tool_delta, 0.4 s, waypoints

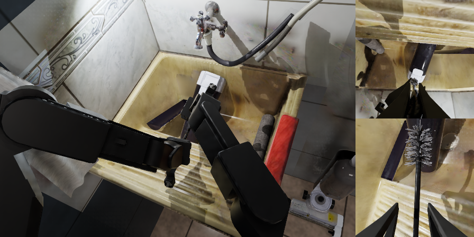R -102 706 497, -36 85 38, 79 50 -37, 41. L -134 688 386, 20 77 61, -95 1 31, 12. Camera 986, -18 80 57, 98 21 0

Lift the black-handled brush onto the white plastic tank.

R500501500499500500459 L500500500500500500488
